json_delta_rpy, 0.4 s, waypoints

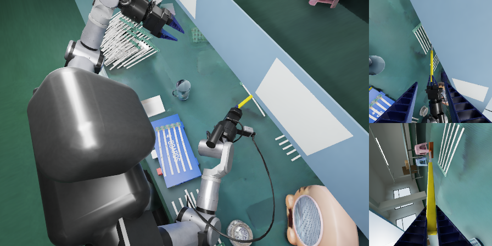R 558 76 217, 82 47 -34, -33 -10 -94, 15. L 422 396 435, 73 -37 -57, 45 -37 81, 50. Camera 142 -192 969, 19 37 -91, 89 -46 0

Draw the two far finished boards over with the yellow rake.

{"right": {"position": {"x": 1.3, "y": 1.4, "z": -10.6}, "rotation": {"roll": 0.3, "pitch": -0.3, "yaw": -0.2}, "grip": 0.00}, "left": {"position": {"x": -0.2, "y": 0.2, "z": -0.2}, "rotation": {"roll": 0.0, "pitch": -0.1, "yaw": -0.1}}}
